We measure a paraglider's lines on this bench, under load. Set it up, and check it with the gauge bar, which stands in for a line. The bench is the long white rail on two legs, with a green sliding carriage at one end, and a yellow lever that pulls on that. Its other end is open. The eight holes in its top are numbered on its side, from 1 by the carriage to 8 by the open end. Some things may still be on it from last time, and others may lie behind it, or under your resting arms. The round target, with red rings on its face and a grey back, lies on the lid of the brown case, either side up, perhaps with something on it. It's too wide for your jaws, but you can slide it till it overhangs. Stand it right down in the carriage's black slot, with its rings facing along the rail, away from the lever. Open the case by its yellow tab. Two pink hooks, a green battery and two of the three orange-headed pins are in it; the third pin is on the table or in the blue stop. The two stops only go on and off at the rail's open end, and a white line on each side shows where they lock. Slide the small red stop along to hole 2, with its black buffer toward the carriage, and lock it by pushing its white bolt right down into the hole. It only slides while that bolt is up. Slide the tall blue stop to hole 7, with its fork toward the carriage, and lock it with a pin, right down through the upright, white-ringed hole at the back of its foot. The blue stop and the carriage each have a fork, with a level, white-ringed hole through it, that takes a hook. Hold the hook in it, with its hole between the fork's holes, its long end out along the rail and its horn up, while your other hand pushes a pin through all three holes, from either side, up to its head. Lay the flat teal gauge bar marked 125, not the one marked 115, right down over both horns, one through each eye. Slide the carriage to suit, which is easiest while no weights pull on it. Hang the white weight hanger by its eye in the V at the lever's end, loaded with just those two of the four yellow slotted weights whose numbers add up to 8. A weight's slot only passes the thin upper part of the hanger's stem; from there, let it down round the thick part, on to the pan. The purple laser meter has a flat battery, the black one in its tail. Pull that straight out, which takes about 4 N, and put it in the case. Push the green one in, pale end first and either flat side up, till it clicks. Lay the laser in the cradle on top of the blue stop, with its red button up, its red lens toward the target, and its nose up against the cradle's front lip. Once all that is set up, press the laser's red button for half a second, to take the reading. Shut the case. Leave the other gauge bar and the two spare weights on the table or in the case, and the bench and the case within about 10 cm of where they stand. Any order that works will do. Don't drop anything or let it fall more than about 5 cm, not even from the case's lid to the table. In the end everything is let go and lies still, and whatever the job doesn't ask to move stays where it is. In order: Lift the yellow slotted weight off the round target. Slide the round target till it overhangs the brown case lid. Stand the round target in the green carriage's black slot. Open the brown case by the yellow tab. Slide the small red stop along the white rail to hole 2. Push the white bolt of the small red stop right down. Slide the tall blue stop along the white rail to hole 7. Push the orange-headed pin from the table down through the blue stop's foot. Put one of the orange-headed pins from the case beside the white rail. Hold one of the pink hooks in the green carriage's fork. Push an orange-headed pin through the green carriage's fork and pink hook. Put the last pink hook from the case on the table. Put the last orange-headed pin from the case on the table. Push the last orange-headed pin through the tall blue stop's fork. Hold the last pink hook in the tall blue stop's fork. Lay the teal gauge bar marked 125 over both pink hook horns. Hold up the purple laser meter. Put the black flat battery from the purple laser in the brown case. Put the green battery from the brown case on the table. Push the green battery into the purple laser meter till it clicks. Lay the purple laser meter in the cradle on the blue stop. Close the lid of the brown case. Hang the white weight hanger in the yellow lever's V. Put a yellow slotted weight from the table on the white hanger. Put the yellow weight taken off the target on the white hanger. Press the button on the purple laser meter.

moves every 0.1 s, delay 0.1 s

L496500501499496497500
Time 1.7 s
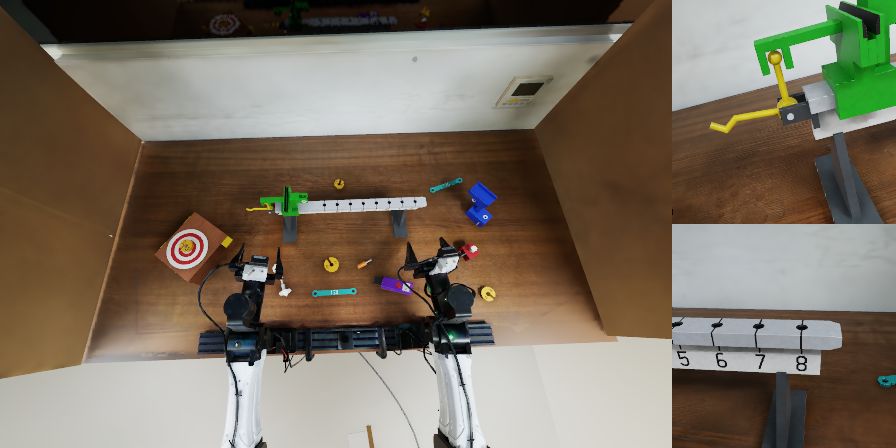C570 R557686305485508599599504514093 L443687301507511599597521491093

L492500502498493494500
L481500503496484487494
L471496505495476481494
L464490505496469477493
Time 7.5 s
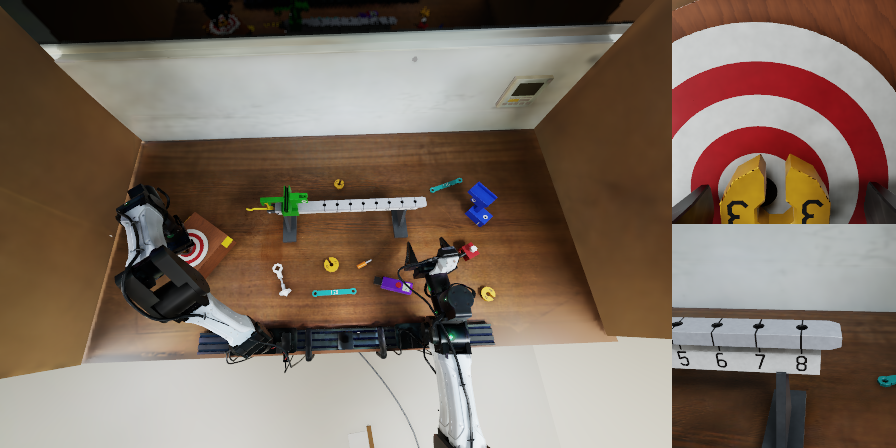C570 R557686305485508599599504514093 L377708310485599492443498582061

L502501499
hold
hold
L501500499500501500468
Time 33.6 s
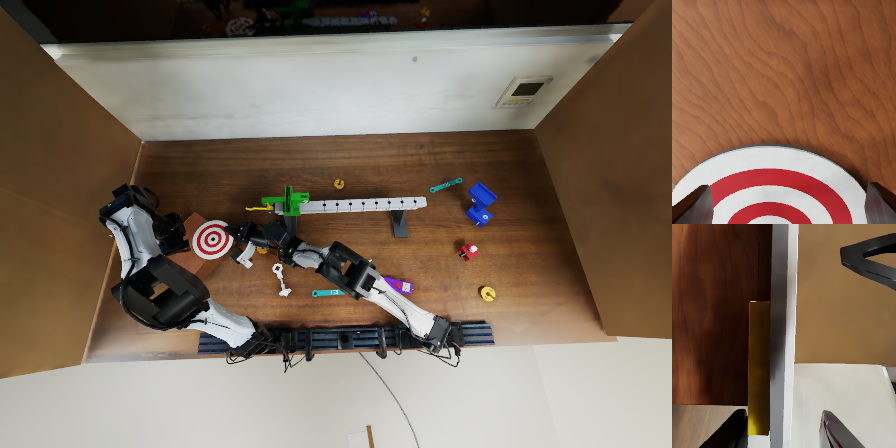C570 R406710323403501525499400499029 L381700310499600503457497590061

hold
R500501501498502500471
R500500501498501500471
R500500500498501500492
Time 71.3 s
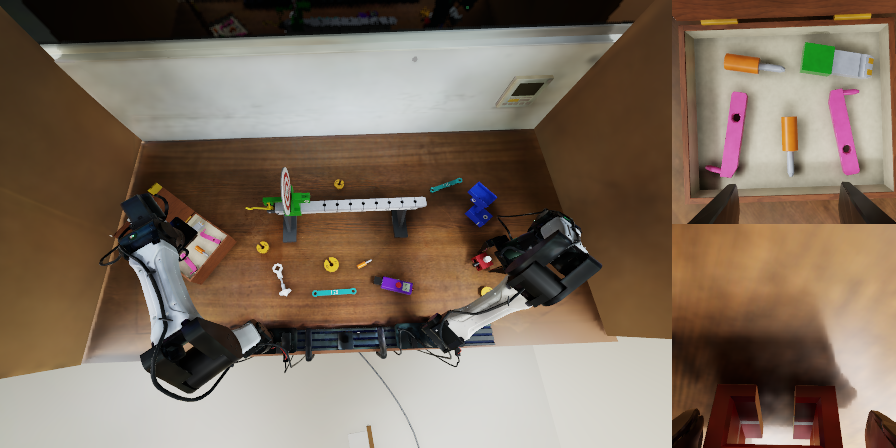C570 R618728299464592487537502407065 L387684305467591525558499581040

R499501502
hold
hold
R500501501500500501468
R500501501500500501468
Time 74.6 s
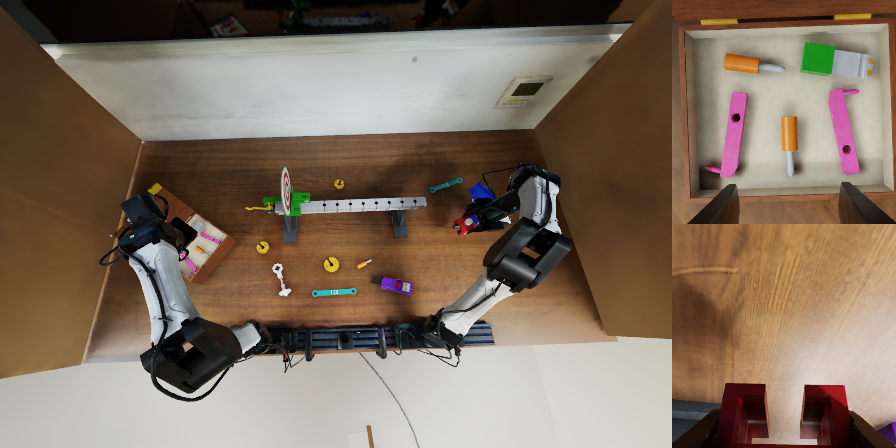C570 R596706327462592494518501402046 L387684305467591525558499581040

R479475521501510500490
R479476521501511500490
R476477524501510500490
R477483520499510501490
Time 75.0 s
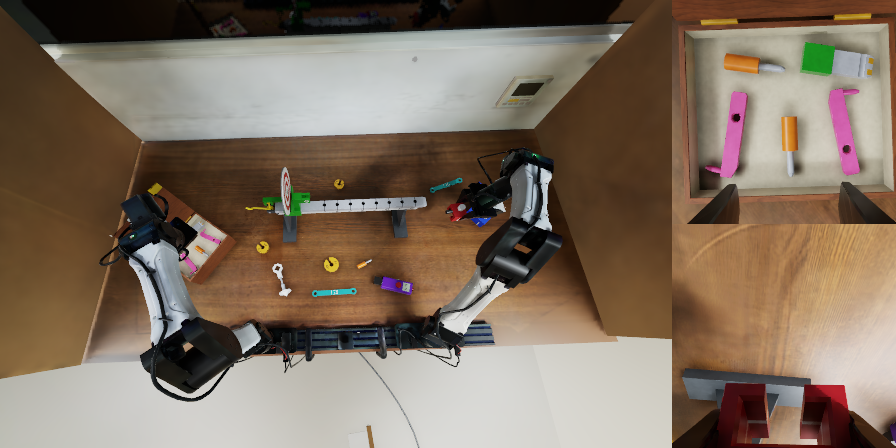C570 R589699335463593499510503401046 L387684305467591525558499581040

R480489513498508501490
R483494507498507501490
R484495504498506501490
R487494504499505501490
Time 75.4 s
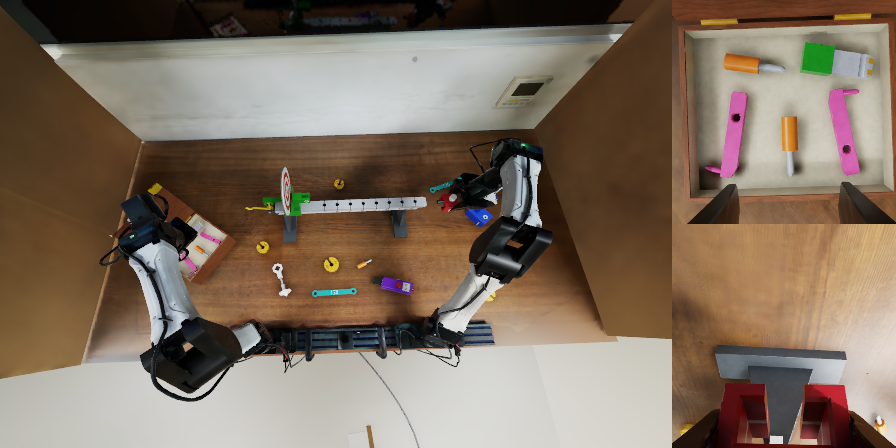C570 R583696339463593500505502400046 L387684305467591525558499581040

R489494503499504501490
R492494503
R493495501
R492496500
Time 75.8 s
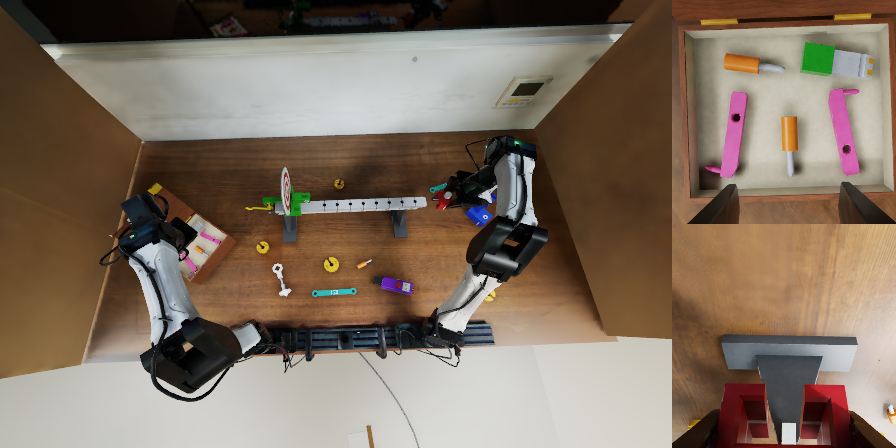C570 R580696340462593501502502400046 L387684305467591525558499581040

R491497499
R491497498
R494497497
R497497496
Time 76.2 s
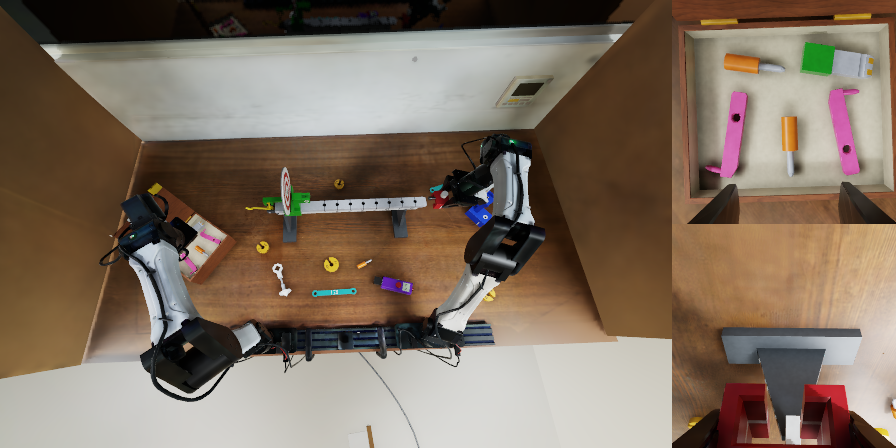C570 R578696341462593500502501400046 L387684305467591525558499581040

R499497495
R499497495
R499497495
R499497495
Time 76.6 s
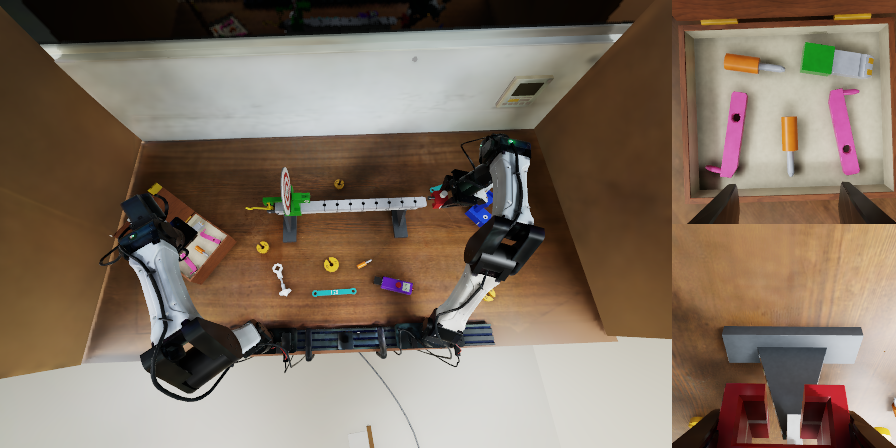C570 R578696341462593500502500400046 L387684305467591525558499581040

R499496496
R499494498
R500493499
R500494499
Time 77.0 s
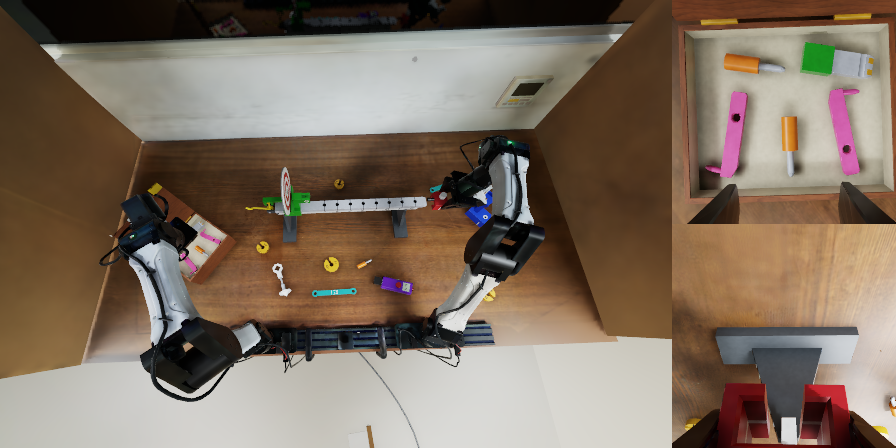C570 R577696340462592499501500400046 L387684305467591525558499581040

R500496499
hold
hold
hold
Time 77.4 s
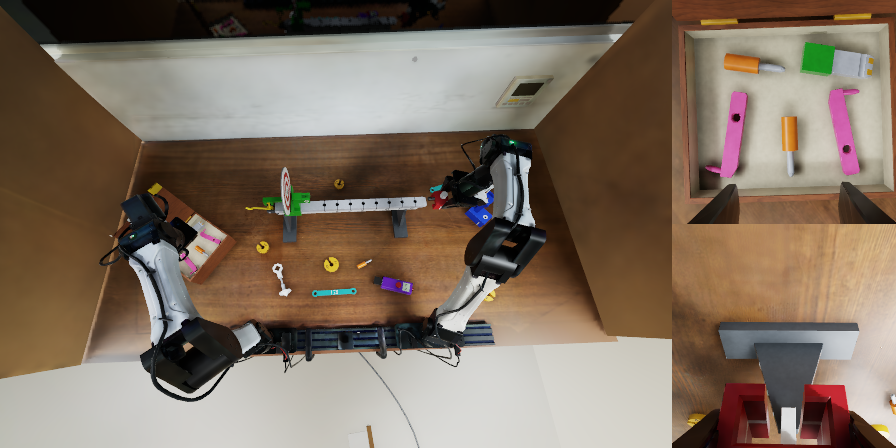C570 R577695340462593500501501400046 L387684305467591525558499581040

hold
R497502499501500499490
R494502499
R492501498
R491499499
R491499499
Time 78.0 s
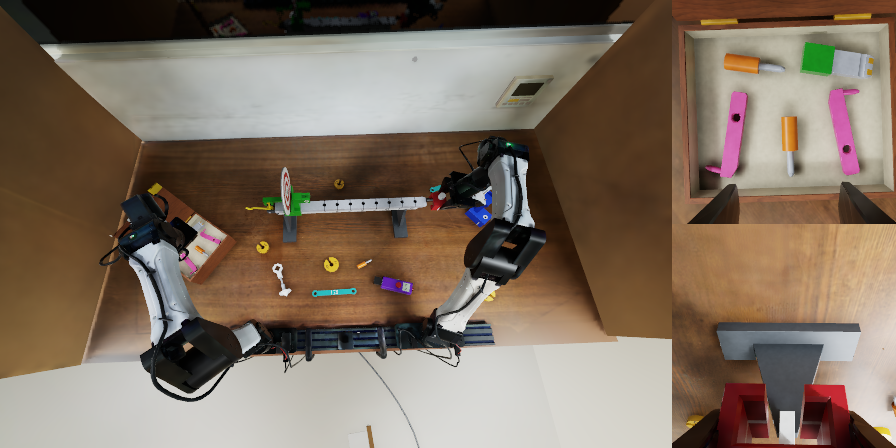C570 R576696340462593501501502400046 L387684305467591525558499581040

R491499499
R493499499
R495499500
R498499500
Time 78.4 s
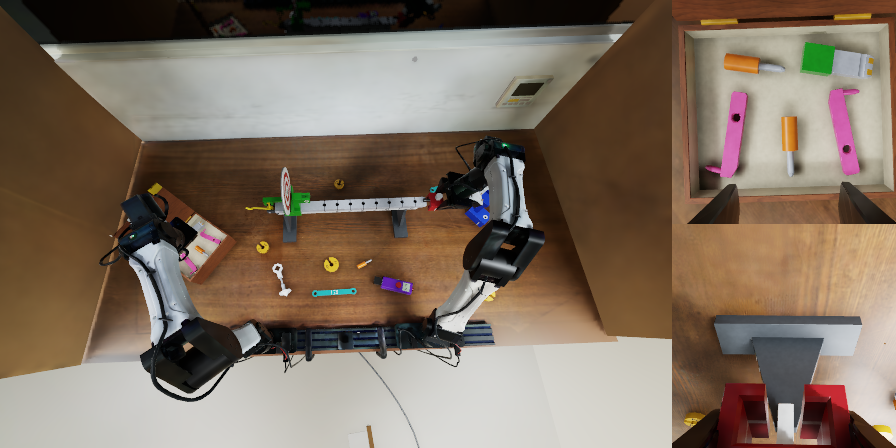C570 R574696339463593501501502400046 L387684305467591525558499581040

hold
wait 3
R497499500
R496499500
R494498500
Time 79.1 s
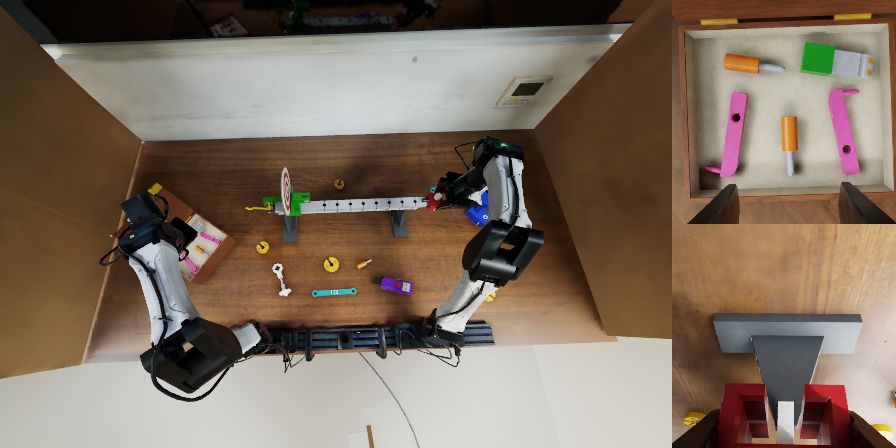C570 R573695339463593501501502400046 L387684305467591525558499581040

R493499500
R493500500
R493500499
R493500499
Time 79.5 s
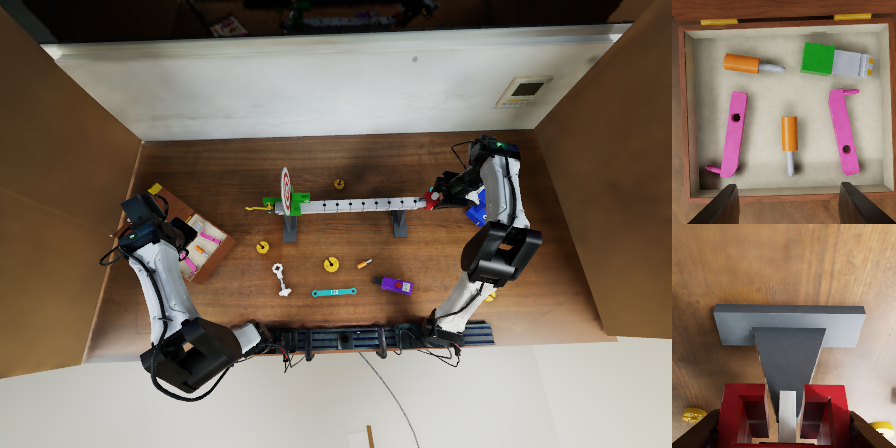C570 R570695339463593501502502400046 L387684305467591525558499581040

R493500499
R492500500
R492501499
R492501500
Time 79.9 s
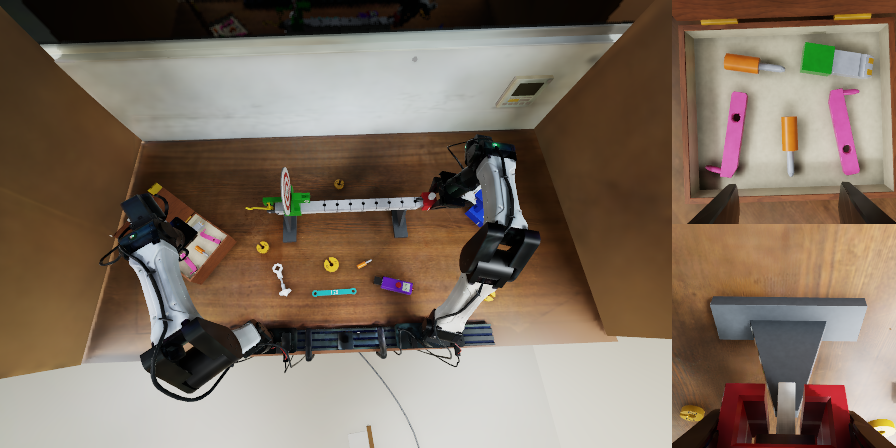C570 R568695339463593501502502400046 L387684305467591525558499581040

R492500500
R492500500
R492500500
R492500500
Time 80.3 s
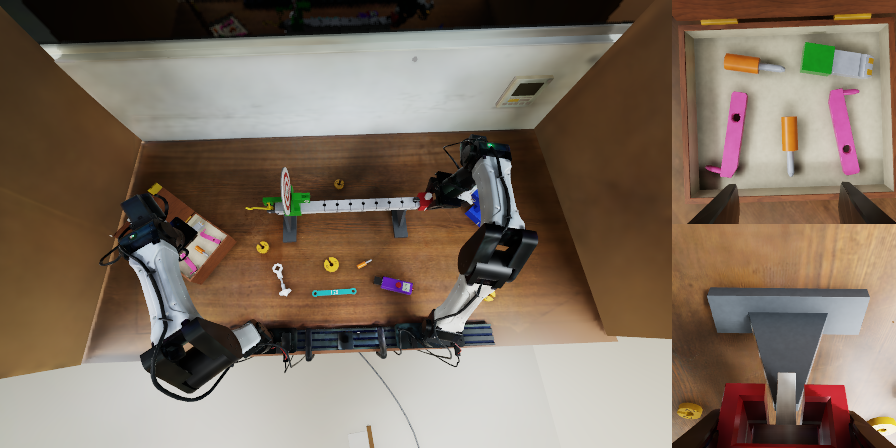C570 R565695339463593501502502400046 L387684305467591525558499581040

R491500500
R492500500
R492500500
R491500500
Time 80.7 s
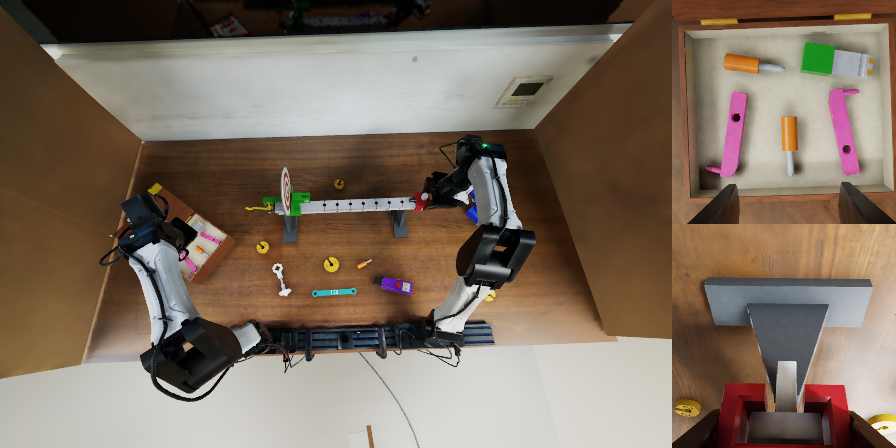C570 R563695339464593501502502400046 L387684305467591525558499581040

R492500500
R491500500
R491500500
R492500500
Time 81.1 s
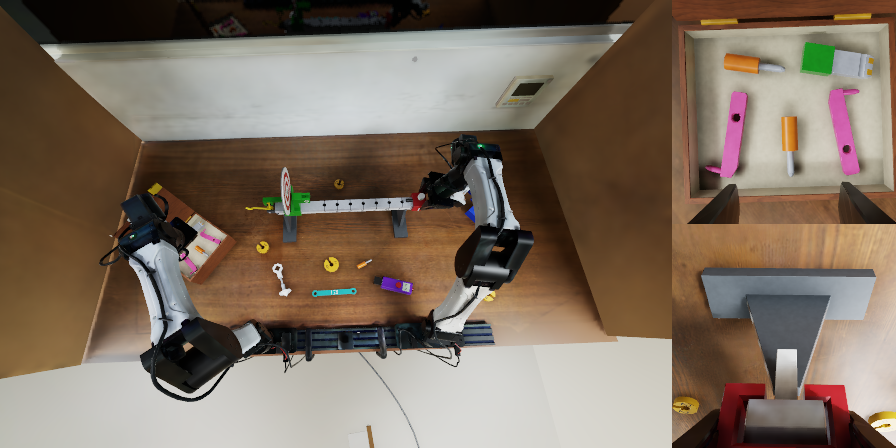C570 R560695339464593501502502400046 L387684305467591525558499581040

R493500500
R494500500
R496500500
R497500500
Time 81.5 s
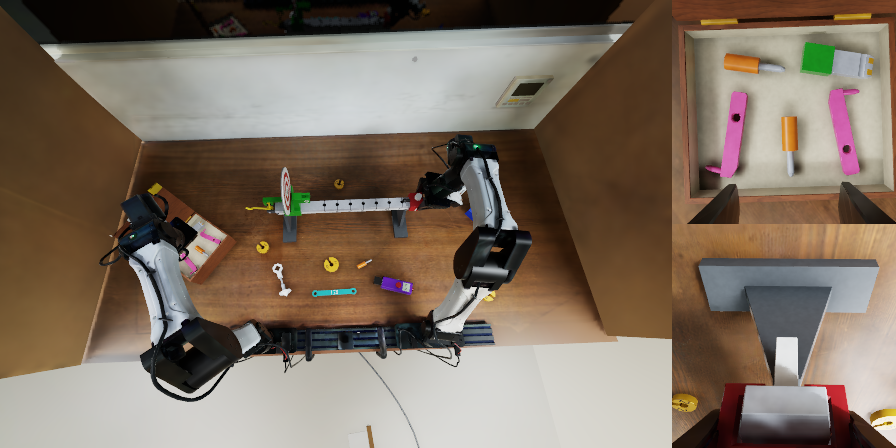C570 R558695339464593501502502400046 L387684305467591525558499581040

hold
hold
hold
R497500501501499501506
R495500500
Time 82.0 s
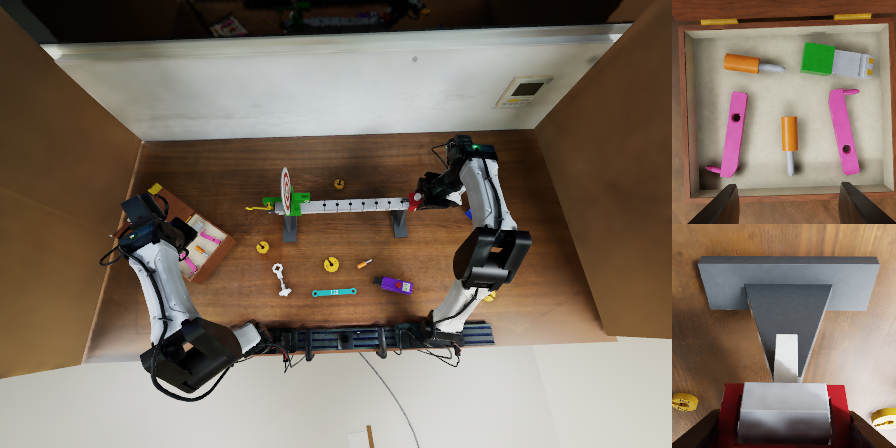C570 R558695339464593501501502400046 L387684305467591525558499581040

R488500500
R482500500
R475500499
R471500499
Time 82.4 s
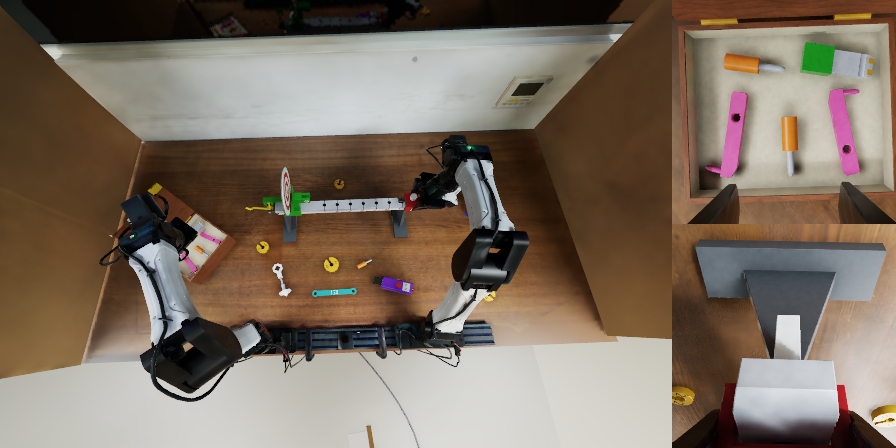C570 R554695339464593501503503400047 L387684305467591525558499581040

R469500499
R469500499
R470500499
R470500499
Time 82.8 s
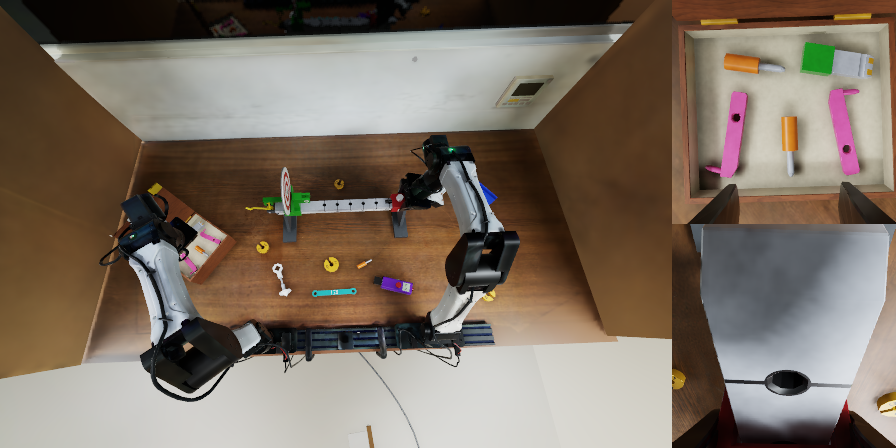C570 R542695338464593501504503400047 L387684305467591525558499581040

R470499499
R470499499
R471499499
R471499500
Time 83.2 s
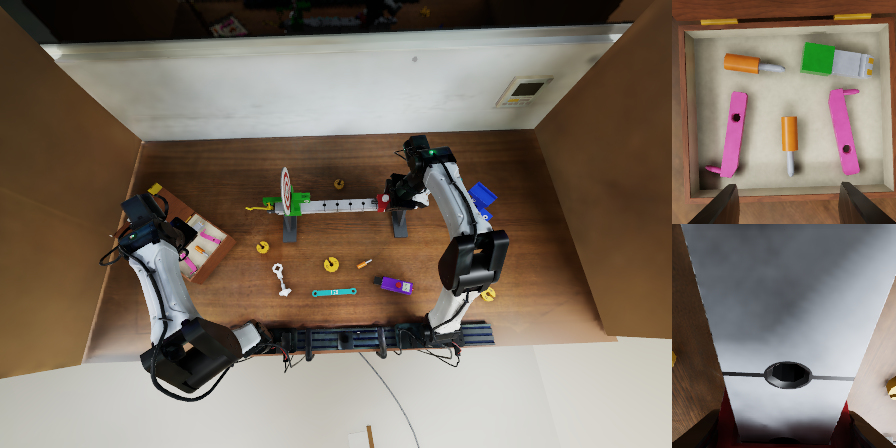C570 R531695338463593502504503400047 L387684305467591525558499581040

R470499500
R469499500
R467499500
R460499500499499502500
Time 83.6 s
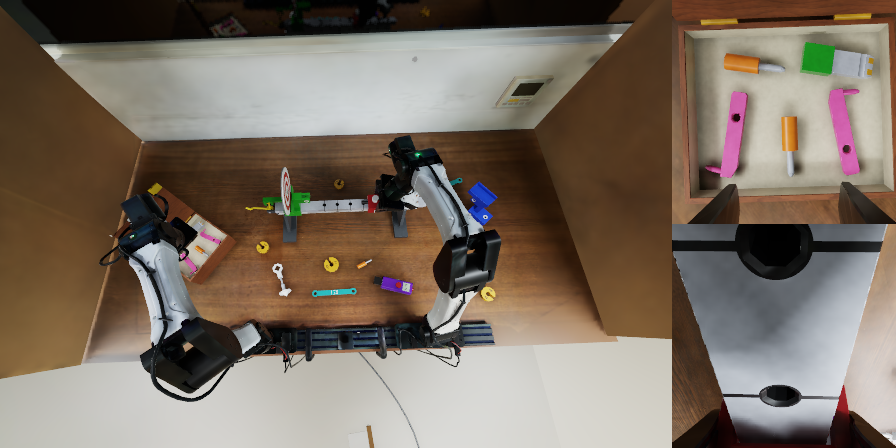C570 R526695338467594503499503400047 L387684305467591525558499581040

R451498500499497504500
R442498499499496508500
R438498499499496510500
R445498498498497509500
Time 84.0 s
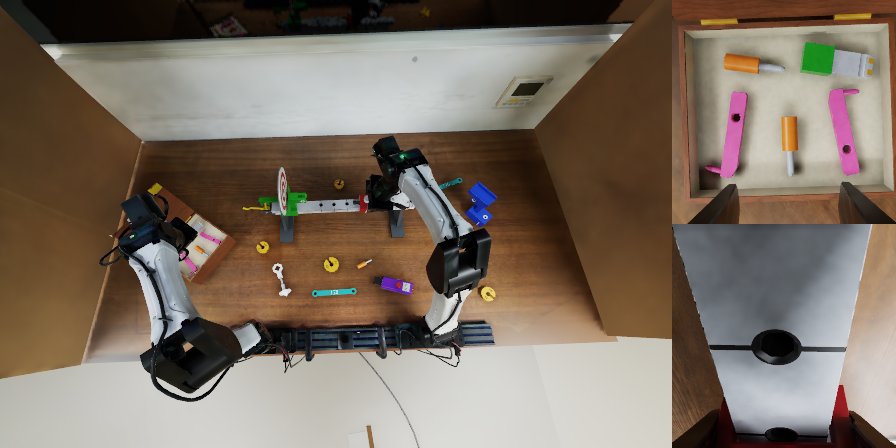C570 R514695338468595504502505400047 L387684305467591525558499581040

R465498500497500506500
R471498501497500505500
R473498501498499505500
R474498501498499505500
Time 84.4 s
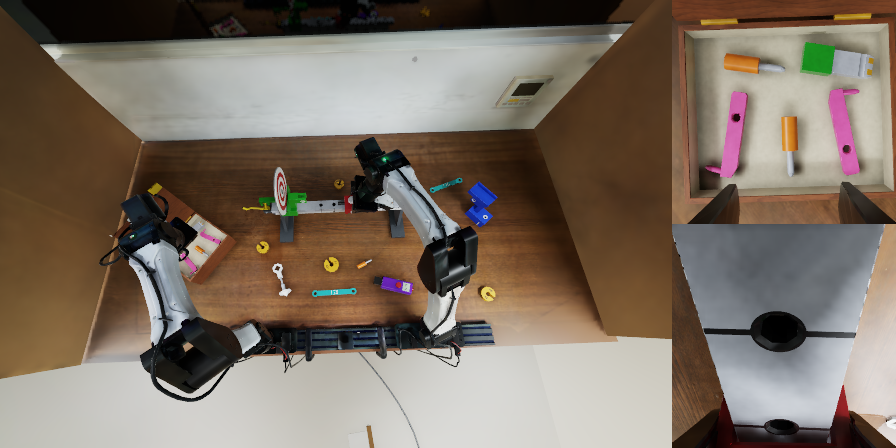C570 R507695337467594504501504400047 L387684305467591525558499581040

R476498501498499504500
R477498501498498504500
R480498502498498504500
R482498502499498504500
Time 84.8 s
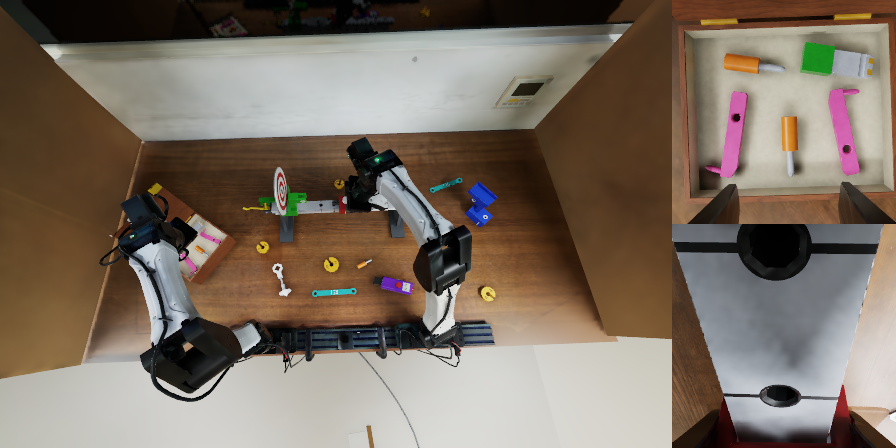C570 R504695337467594503501504400047 L387684305467591525558499581040

R481498502499499504500
R480498502499498504500
R481498502499498504500
R484498502499498504500
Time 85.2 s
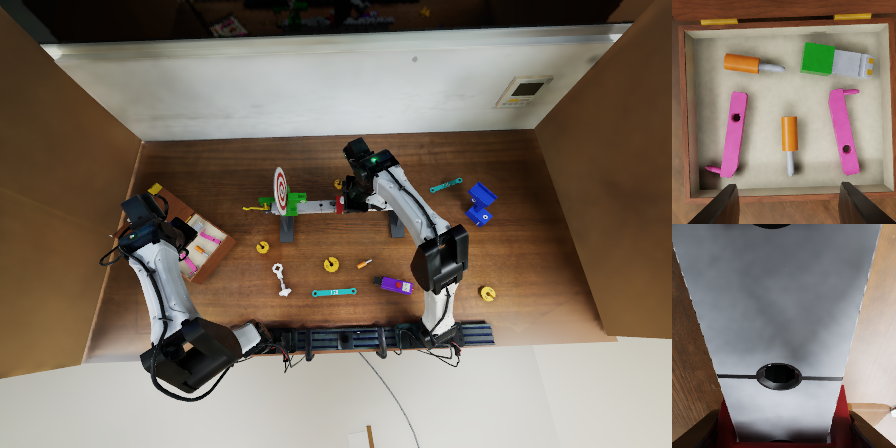C570 R501695337467594503501504400047 L387684305467591525558499581040

R488498502499499504500
R488498502499498504500
R488498502499498504500
R490498502499498504500
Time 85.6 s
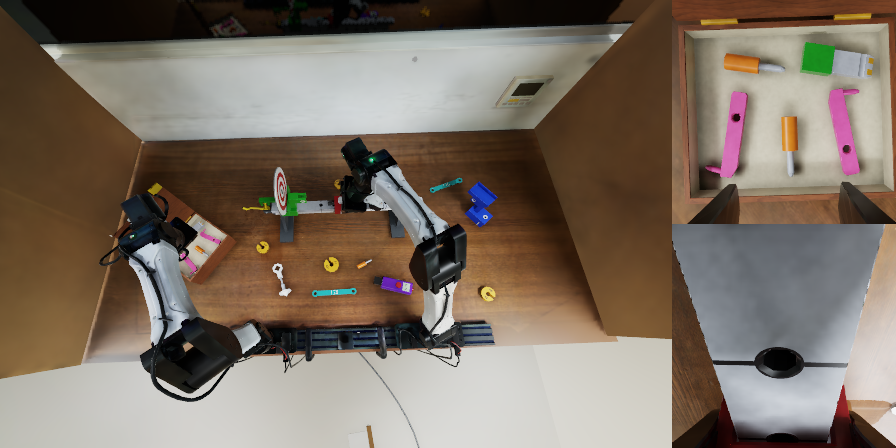C570 R500695337466594503501503400047 L387684305467591525558499581040

R494498502
R497498502
R499498502
R500498502
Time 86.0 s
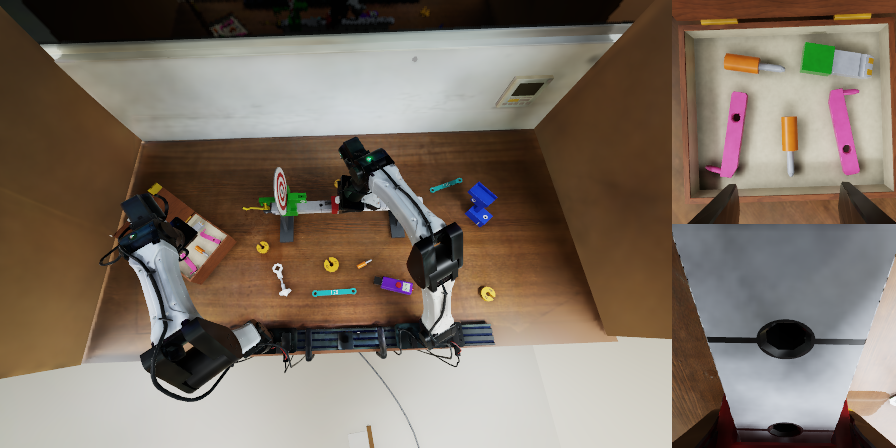C570 R498695337464593501502502400047 L387684305467591525558499581040

R500498502
R500498501
R497499501
R494498501
R494498501
R492498501
R491498501
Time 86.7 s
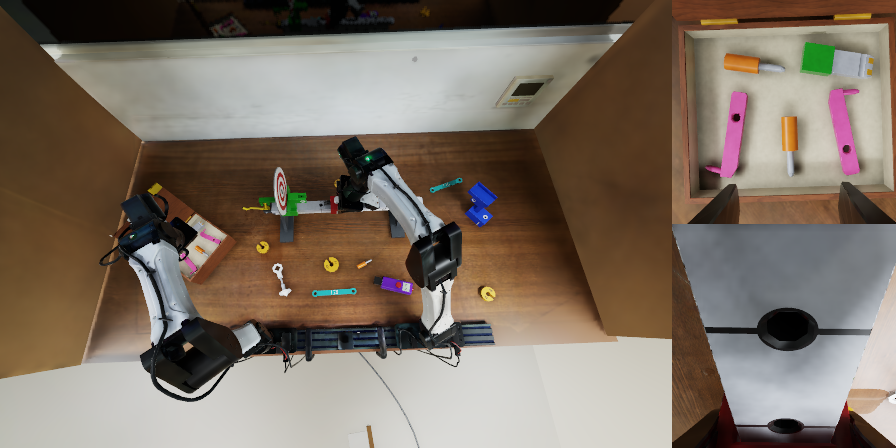C570 R497695337463593500503501400047 L387684305467591525558499581040

R492498501
R494498501
R497498502
R497498502
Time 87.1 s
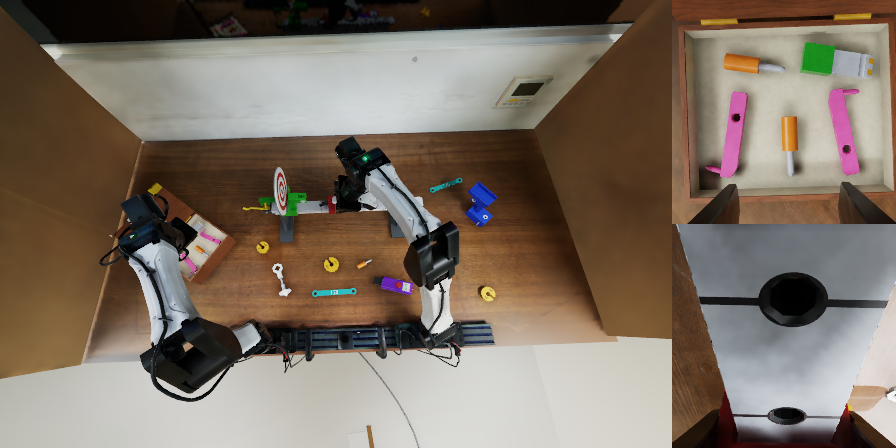C570 R496695337463593499504501400047 L387684305467591525558499581040

R497499502
R498499502
R499499501
R499499501
hold
R500500501501500500514
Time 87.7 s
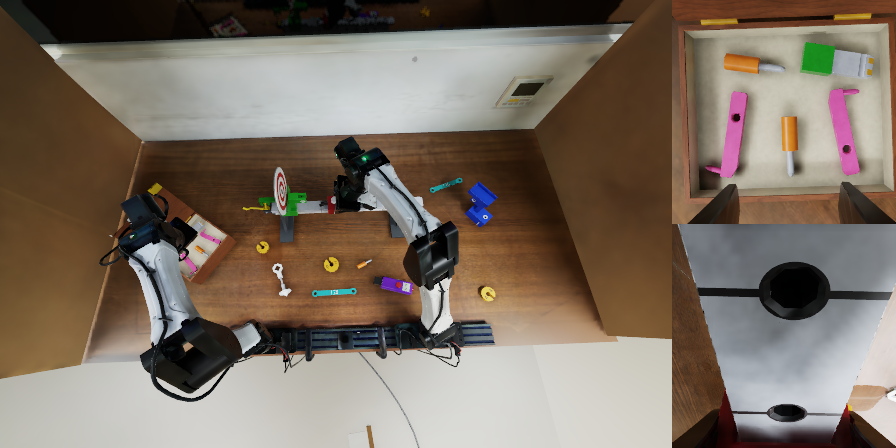C570 R495695337463593500504501400047 L387684305467591525558499581040

R501500501501499500505
R505502499500499498516
R510507498499499496512
R511507499499499496508
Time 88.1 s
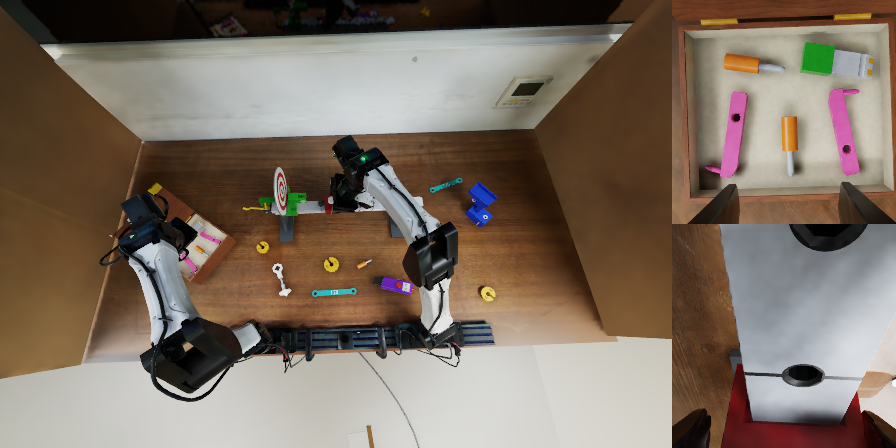C570 R493693338459591501505503400063 L387684305467591525558499581040

R510507499499500496500
R510502499499500496500
R509497499499499497500
R506485501500497498500
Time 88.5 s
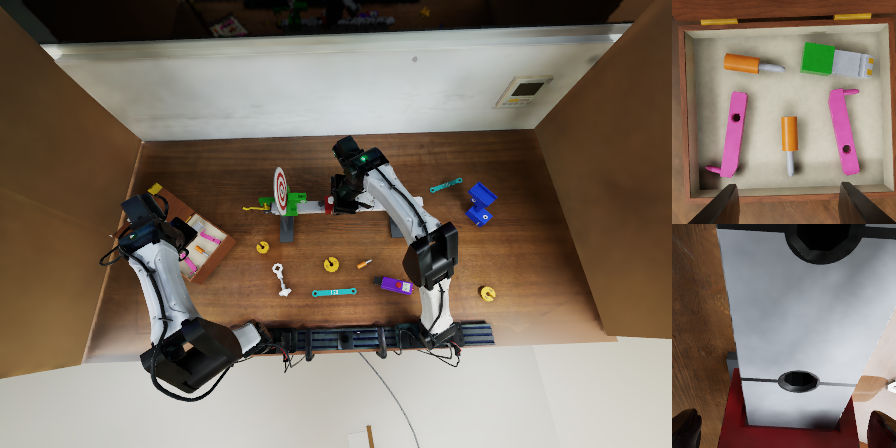C570 R494694336462592499507501400067 L387684305467591525558499581040

R503474504501495499500
R500473506501494500493
R499483508500493499493
R498494508499494499481
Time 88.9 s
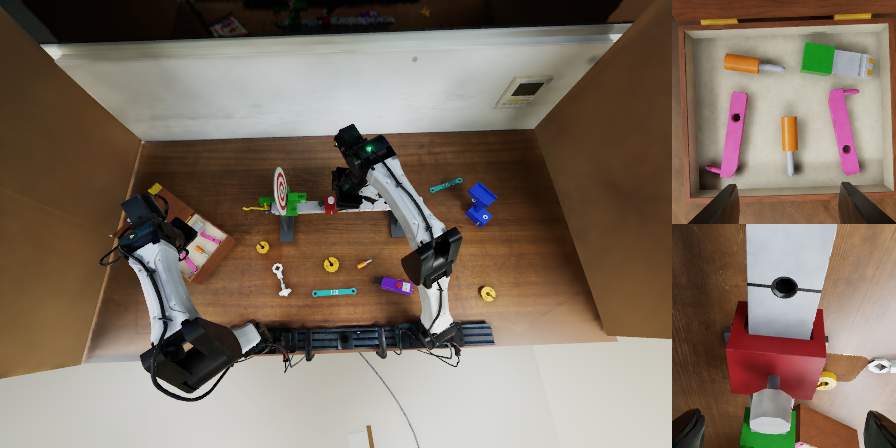C570 R495680336461592499513504401061 L387684305467591525558499581040

R498498508500495500484
R498500507501497501489
R498501506501497501500
R499509504498498500486
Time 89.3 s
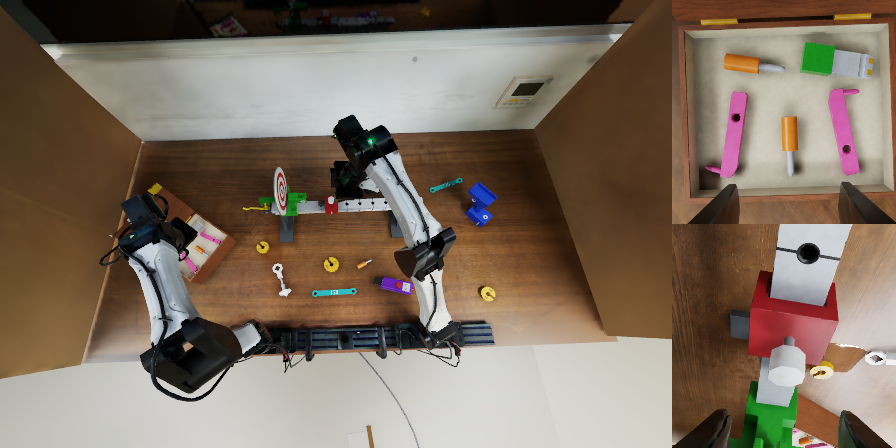C570 R494675337460592501517508402042 L387684305467591525558499581040

R499515504497498499487
R499521503495499498473
R500522503495500498479
R500521502495500498482
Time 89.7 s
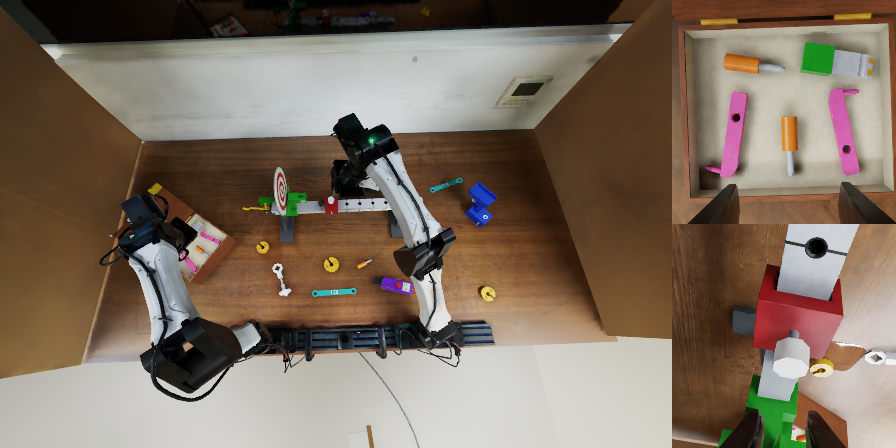C570 R494675337460592501519509402009 L387684305467591525558499581040

R500521502495500498491
R500518501495500498500
R500517502495500498500
R500517502495500498500
R500517502496500499500
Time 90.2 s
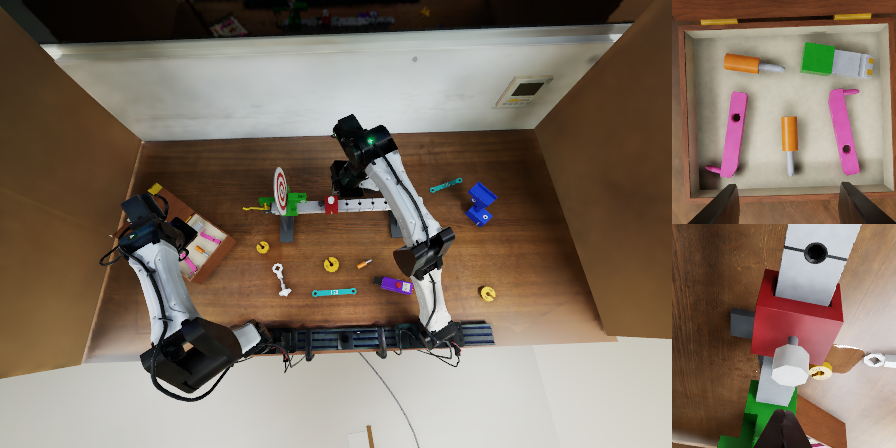C570 R494676337461592500519508402000 L387684305467591525558499581040

R500515503496500499500
R501513501496500499500
R501509500497500499500
R499503500
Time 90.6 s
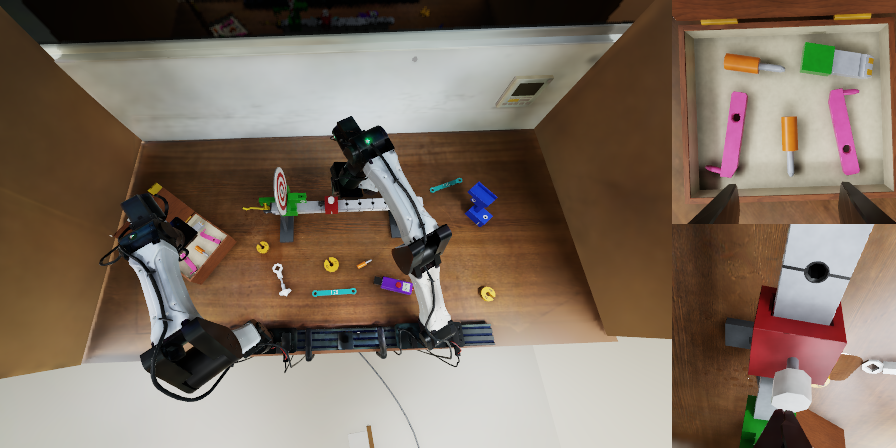C570 R494680338462593497519505402000 L387684305467591525558499581040

hold
hold
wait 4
R500499500500500500518
R500499500500500500518
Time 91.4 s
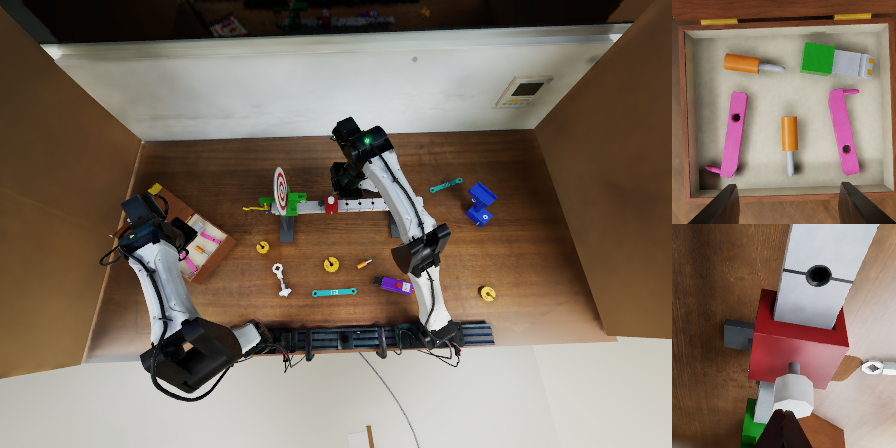C570 R494680338462592497519505402005 L387684305467591525558499581040

R500500500500500500513
hold
hold
hold
R501500500500500500519
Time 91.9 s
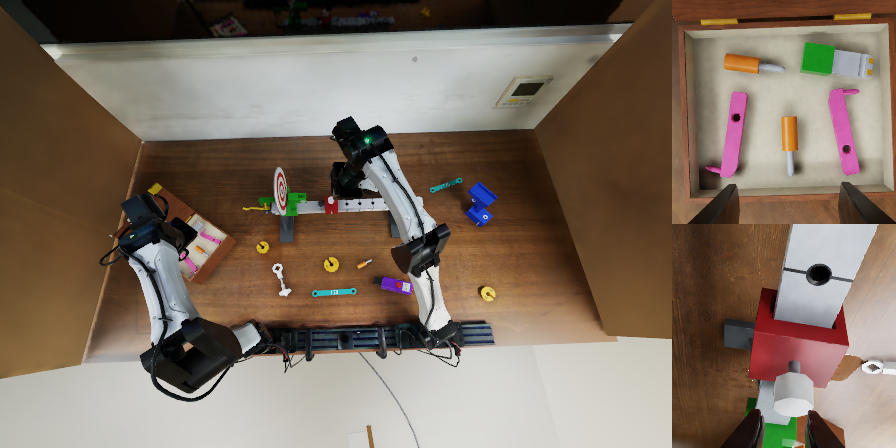C570 R494680338462592497519505402018 L387684305467591525558499581040

R500500500500500500519
R500501499500500500508
hold
hold
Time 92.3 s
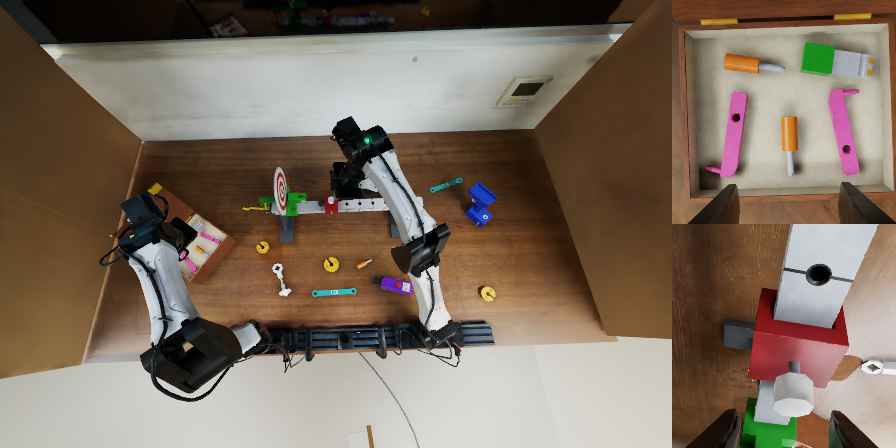C570 R494681338462593496519504402036 L387684305467591525558499581040

R500498500
R500497500501500501519
R500497500501500501519
R501496499501500501509
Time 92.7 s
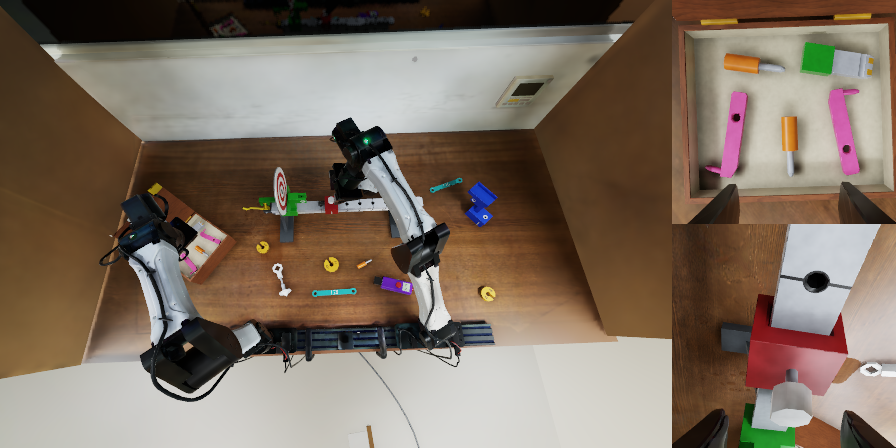C570 R494682338462593496519503402054 L387684305467591525558499581040

R501494499
R501493499
R500491500
R500499499500502501510
